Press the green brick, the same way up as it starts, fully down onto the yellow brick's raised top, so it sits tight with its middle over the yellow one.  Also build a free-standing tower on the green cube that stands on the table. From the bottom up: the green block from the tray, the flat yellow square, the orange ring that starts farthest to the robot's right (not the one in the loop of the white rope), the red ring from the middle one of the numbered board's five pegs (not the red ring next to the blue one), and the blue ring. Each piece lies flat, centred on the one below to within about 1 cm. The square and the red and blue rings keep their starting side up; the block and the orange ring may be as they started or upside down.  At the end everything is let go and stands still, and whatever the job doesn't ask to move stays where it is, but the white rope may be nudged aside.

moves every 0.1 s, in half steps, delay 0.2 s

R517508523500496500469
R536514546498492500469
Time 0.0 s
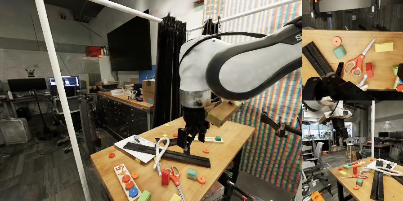C514 R534570342509599507423512437083e629470279

R552520569498488502472
R561524585500486502481
R563524590500484504490
R563524588500482504500
R563522586500482504500
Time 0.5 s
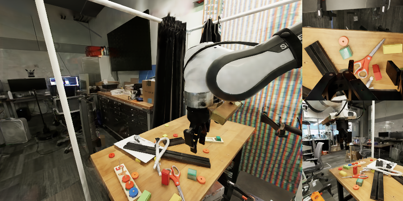C514 R542574351509599505427510433053e629470280

R563522586502482502500
R561522585502482502500
R561524585500482502500
R559528587500482502500
R559530589500482500500
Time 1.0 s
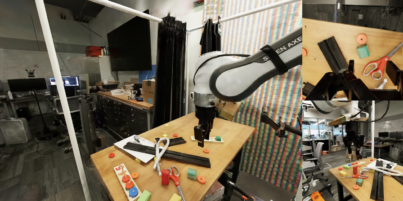C514 R552578364506600505432508427053e628469281

R561530589500484500500
R561530589498484500500
R561530589498482500500
R561528593498482500500
R561524595498482498500
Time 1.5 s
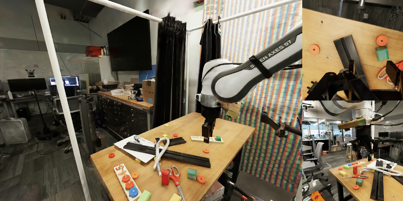C514 R563583377504600505439506421053e625467286

R561524599498482498500
R561524601500482498500
R563526602500484498500
R565526602500484498500
R565528602498482498500
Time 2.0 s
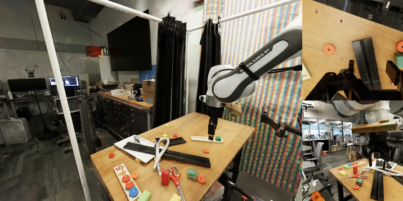C514 R575588392502600504447504415053e620464296

R566528604498482496500
R564528604498482496500
R564528604498484498500
R563528602498484500500
R563528602498484500500
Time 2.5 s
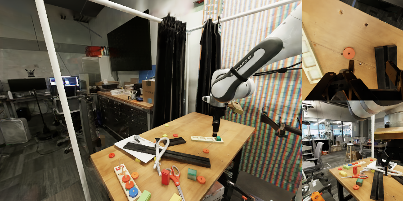C514 R585592405502600503455503411053e615463307

R562530604500484500500
R562530604500484498500
R564530604500484498500
R566532604498484498500
R566534604498484498500
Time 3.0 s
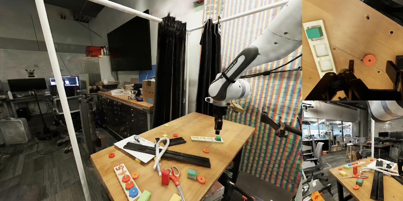C514 R596596419500600501463501407053e609463321

R563534598498484498500
R548528579500486498500
R540526568498488500500
R533524558498490500500
R529520554500490500500
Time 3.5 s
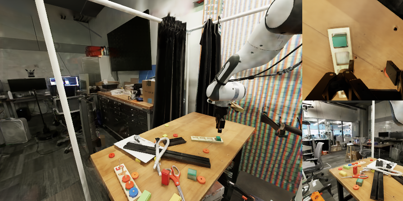C514 R606602433501600500471501404053e602468336

R525518547498492500500
R520516543498492502500
R516514537498494502500
R512512533498494502500
R512510531498494502500
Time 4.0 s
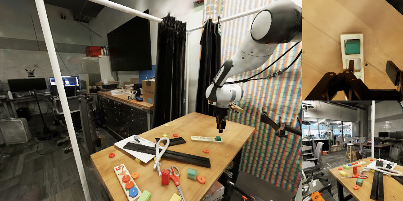C514 R611605439501600500475501403053e599471342

R510508531498494504500
R510508529498496504500
R507504524
R505502520
R501500516
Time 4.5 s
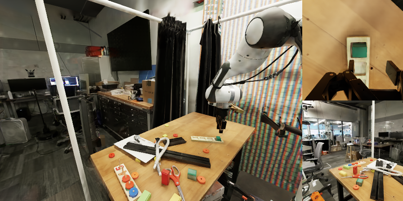C514 R613607441501600500477500403053e598473346

R499498514
R499498514
R499498512
R501498512
R502500508
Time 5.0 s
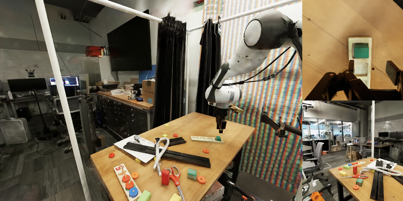C514 R613607442501600500477500403053e598473347

R500500504
hold
hold
hold
hold
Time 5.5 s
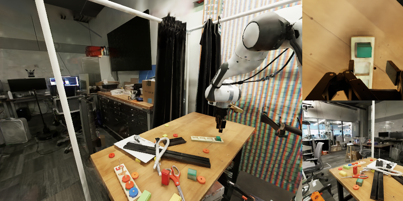C514 R613607444500600499478499403053e598474348

hold
R506522502500494500500
R510542505500492500500
R512546507502492500500
R511550511502494498500
R509546513504496496500
R505542514504498496500
R503536514506498498500
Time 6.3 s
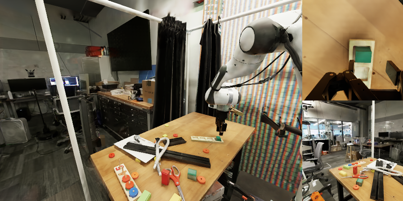C514 R614613443499600497481497402053e598476351

R503526514506500498500
R505522512506500498500
R505520512506500498500
R505520512506500498500
R505520512506500496500
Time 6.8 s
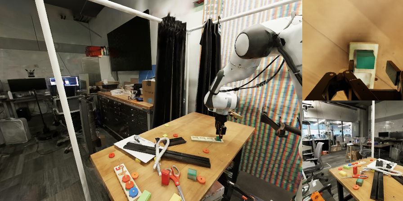C514 R614619443499600497482497402053e597479355

R505518512506500496500
R505514512506498496500
R505508512
R505504512
R505502512
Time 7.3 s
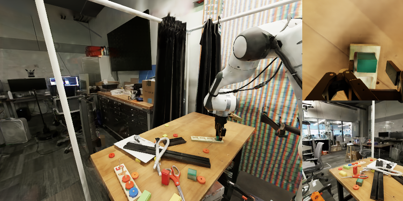C514 R614622443499600497482497402053e596480357

R505502510
R504502508
R502502502
hold
hold
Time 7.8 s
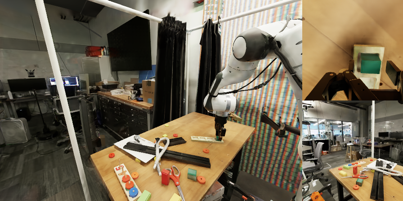C514 R614622445500600499482500402053e596481357

hold
hold
hold
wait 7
R500496500500500502460
R500496500500500502460
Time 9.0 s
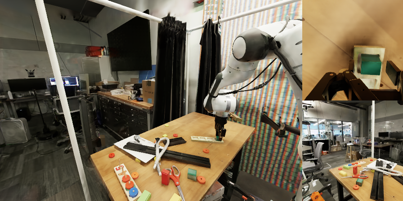C514 R614623445501600500483500402053e596481357

R500496500500500502460
R500496500500502500460
R498496500500502500468
R498498500498502500468
R498498500498500500468
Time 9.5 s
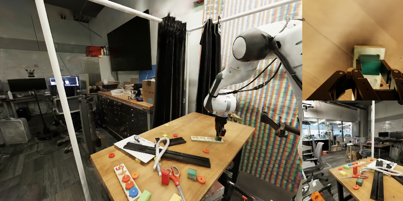C514 R615622445500600500483500402032e596481357

hold
hold
hold
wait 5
R502492502
R502486502
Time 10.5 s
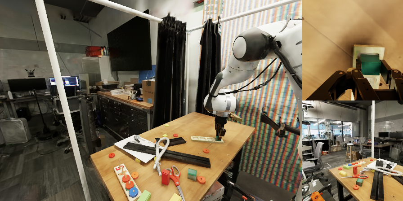C514 R614622444500600499483499402032e597480357

R502474502
R504464500
R489430483500506500490
R474400465500510498490
R455410443502512498490
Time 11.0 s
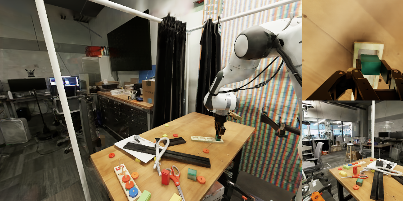C514 R613618445500600499482499402032e597478353

R438432422502510500490
R431462408500510502490
R448486419500508500490
R452496421500508500490
R452498423502508498490
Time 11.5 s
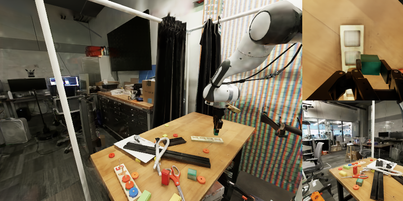C514 R603605436500600499476499403032e599470341

R444498421504508498490
R453498437506506500490
R447498437506506500490
R445498435506508500490
R438500428506510500490
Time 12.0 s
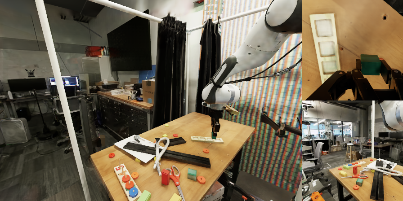C514 R595604425500600497473497404032e601467333

R447500441508508500490
R445500439508506502490
R443500435508506502490
R438500428506508502490
R447500441506506502490
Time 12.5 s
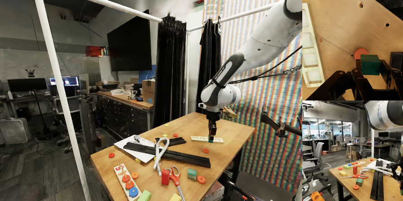C514 R584603413501600497468497405032e604464325

R443500439506506502490
R443500437508508502490
R436500430508508502490
R447502441508506502490
R445500439506506502490
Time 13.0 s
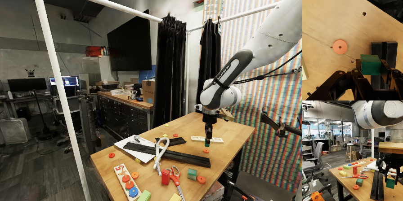C514 R574603403501600497464497407032e606463318

R443500437506508502490
R438500430506510502490
R447502441506506502490
R447504439506506502490
R445504437506508502490
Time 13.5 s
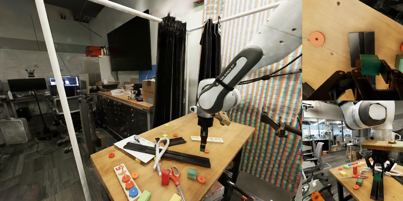C514 R562602390501600497459498409032e607462312

R442506433504508504490
R447506443504506504490
R453514449504506504490
R458518456504508506490
R462522460504508506490
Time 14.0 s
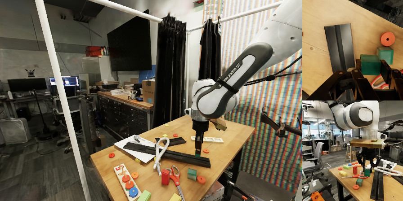C514 R554601381502600498457500410032e608462308

R466524464502506506490
R470522468502506506490
R473522475502504506490
R477522479502504504490
R479522479500504504490
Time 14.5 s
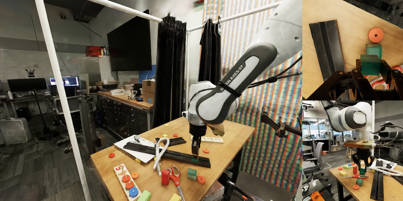C514 R548603375502600499454500411032e607462307

R477522481500504504490
R477524481500504506490
R479522485500504506490
R485522487
R488520491
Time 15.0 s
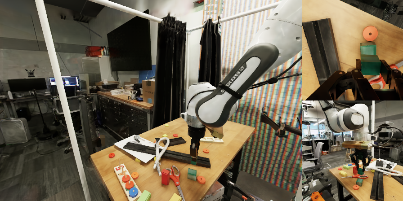C514 R546604372502600500453500412032e607462307

R488518493
R488518493
R490518493
R492516494
R496512496
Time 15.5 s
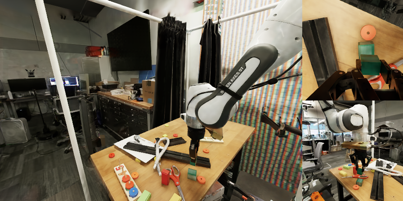C514 R545605372501600499452500412032e606462308

R498506500
hold
hold
R500496502
R500496502
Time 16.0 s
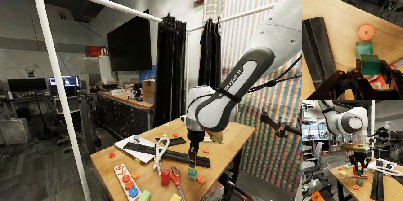C514 R544607371500600499452499412032e604462309

R500496502
R500496502
R500496502
R500496502
R500496502
R500496502
R500496502
R498496500
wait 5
R502514500
R504526500
R504536498
R504542500
R502542500
R502540500
